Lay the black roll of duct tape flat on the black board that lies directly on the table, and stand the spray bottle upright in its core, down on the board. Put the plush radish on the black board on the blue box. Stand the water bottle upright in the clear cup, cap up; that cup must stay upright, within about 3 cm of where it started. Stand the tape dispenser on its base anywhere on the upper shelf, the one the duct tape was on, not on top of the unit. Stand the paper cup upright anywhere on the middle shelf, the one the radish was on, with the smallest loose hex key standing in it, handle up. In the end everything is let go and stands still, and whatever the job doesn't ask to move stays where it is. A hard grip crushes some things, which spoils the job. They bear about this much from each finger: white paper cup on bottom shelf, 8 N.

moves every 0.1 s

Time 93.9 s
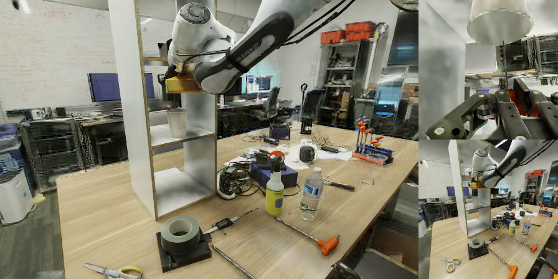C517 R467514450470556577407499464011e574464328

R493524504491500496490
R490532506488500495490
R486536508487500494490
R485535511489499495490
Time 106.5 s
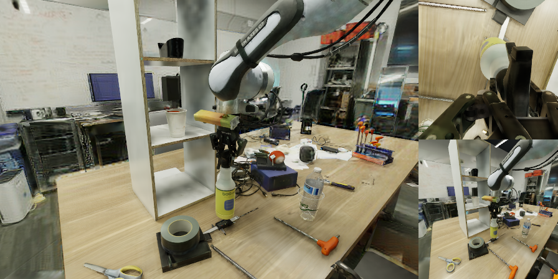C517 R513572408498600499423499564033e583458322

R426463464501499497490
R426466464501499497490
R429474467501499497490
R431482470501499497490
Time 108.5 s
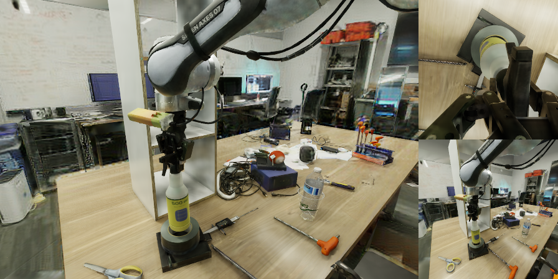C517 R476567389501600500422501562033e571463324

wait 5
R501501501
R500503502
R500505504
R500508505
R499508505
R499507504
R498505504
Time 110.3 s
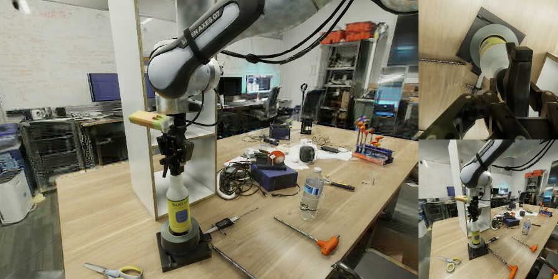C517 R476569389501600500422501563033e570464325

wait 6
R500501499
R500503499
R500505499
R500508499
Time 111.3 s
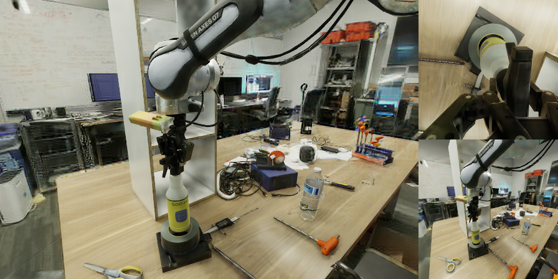C517 R476570390500600500422500563033e570464325

R501511499
R501513499
R502516499
R502519498
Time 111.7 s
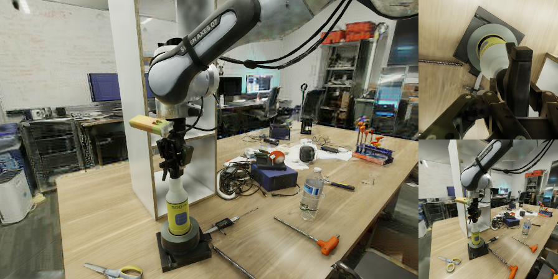C517 R476573390500600500422501562033e569465326

R502521498
R502523498
R502522498
R502521498
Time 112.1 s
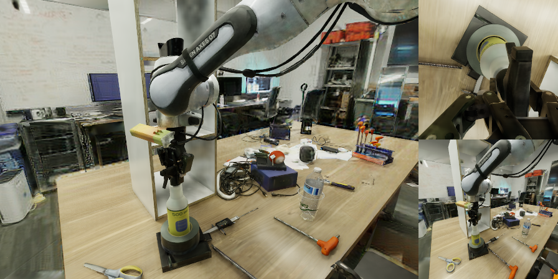C517 R476578390501600499422501562033e567467328

R502517498
R502514498
R503509498
R502505498
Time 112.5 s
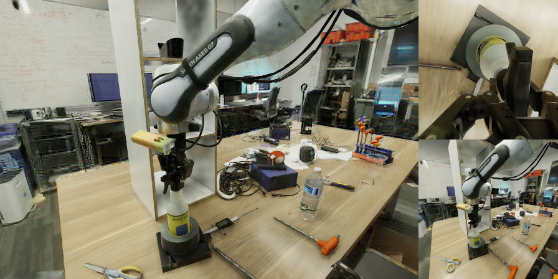C517 R476583390501600499421501562033e566468329

R502502498
R502501498
R502501498
R502501498
R503501498
R503501498
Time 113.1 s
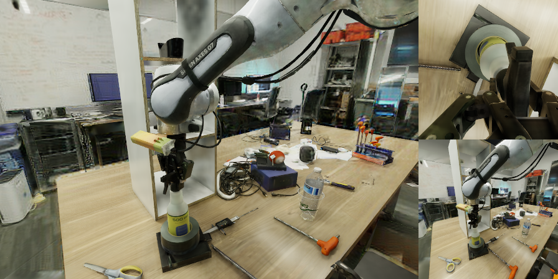C517 R475583390500600499422501562033e566468329

R503501498
R503501498
R502501498
R502501499
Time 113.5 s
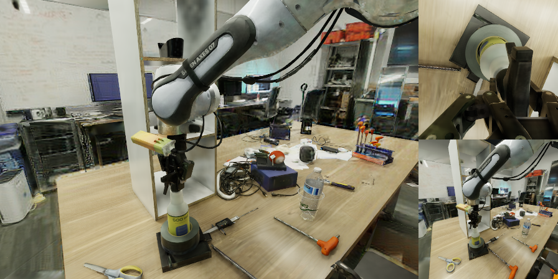C517 R476583390500600500422500562033e567468329

R502501499
hold
hold
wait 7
R501501499500500500528
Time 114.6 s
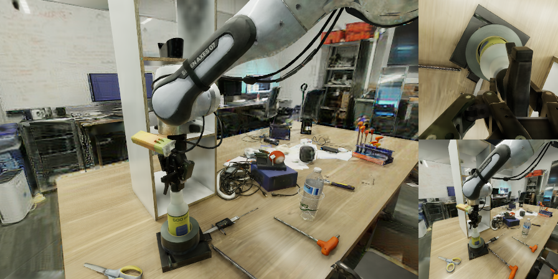C517 R476583390500600500422500563033e567468329

R501501499500500500528
R501501500500500500528
R500499500500500500521
R497497501500500501512
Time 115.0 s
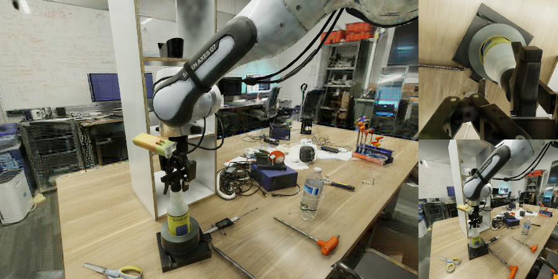C517 R477584390501600500422501563058e567467329

R496496501
R496496501
R496497501
R497498501
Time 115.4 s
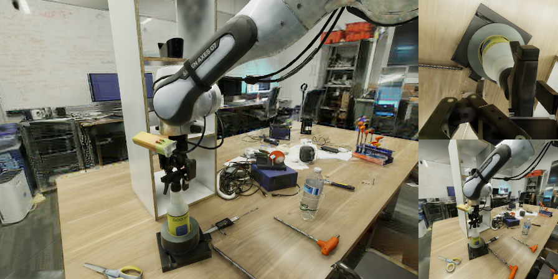C517 R477584390500600500422500563060e567467328

R497499500
R497500500
R498500500
R498501500
R498498499
R498495499
R499485499
R500476498
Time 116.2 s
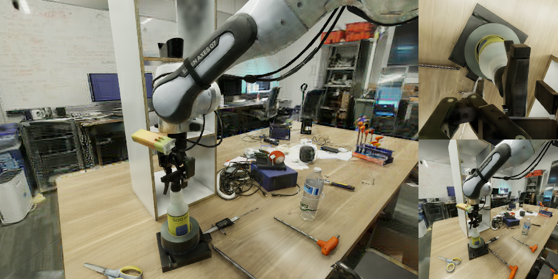C517 R476582391500600501422499563060e567467328

R501464497
R503455495
R504444495
R504438495
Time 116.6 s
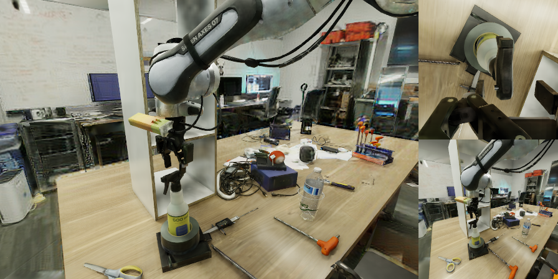C517 R475571391499600502423498563060e569465325

R504441495
R504448495
R504468495497498499500
R504485496497498499500
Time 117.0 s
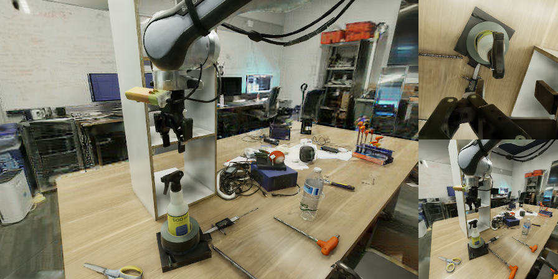C517 R475553391499600503423498564060e573462321

R504497496497498499500
R504502496497499499500
R504503496497499499500
R503503496497499499500
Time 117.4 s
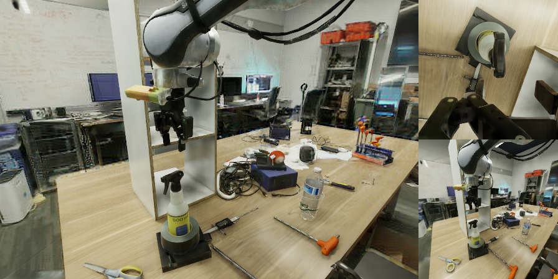C517 R475553391499600502423498563060e573461321

R503502497497499499500
R501502499
hold
hold
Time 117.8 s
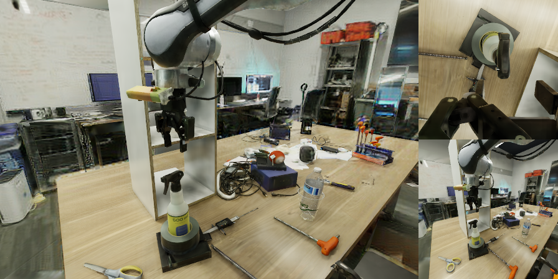C517 R477553390500600500422500563060e573461321

R498500501
R498500501
hold
hold
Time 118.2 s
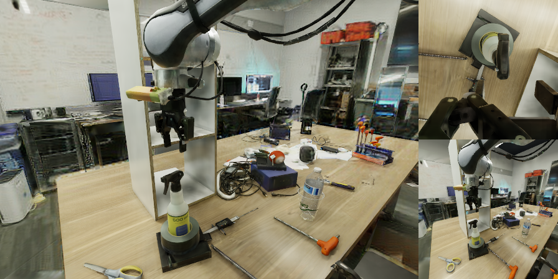C517 R476553390500600500422500563060e573462322

hold
hold
hold
hold
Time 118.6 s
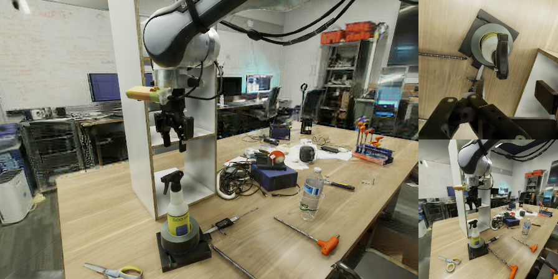C517 R476553390500600499422500563060e573462322

hold
hold
hold
hold
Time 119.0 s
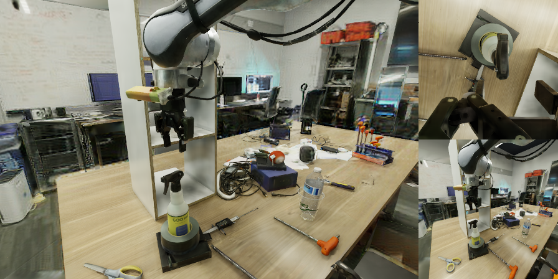C517 R476553390500600499422500563060e573462322

hold
hold
hold
hold
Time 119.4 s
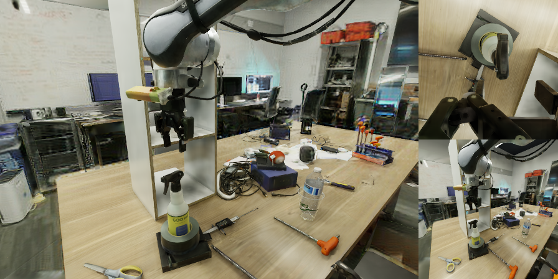C517 R476553390500600499422500563060e573462322

done
